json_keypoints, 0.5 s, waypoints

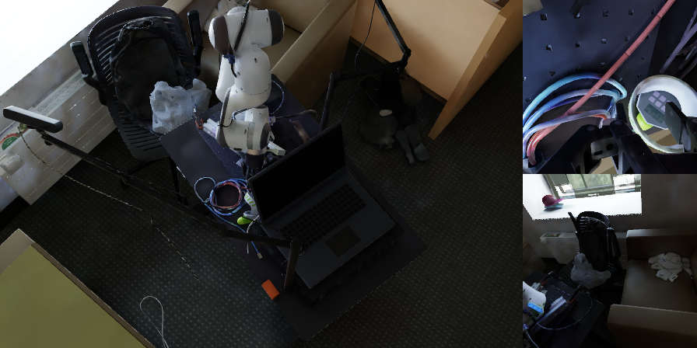R -271 130 51, -41 35 -84, -91 -10 40, 41. Camera -975 583 1856, 37 -26 -90, -56 -83 1
{"arm": {"points": [-221.8, 87.7, 151.7, -243.4, 133.0, 38.4, -299.3, 126.7, 63.2]}}

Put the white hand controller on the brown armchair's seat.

{"arm": {"points": [-231.9, 103.6, 124.5, -251.3, 152.4, 12.2, -308.2, 145.9, 36.3]}}
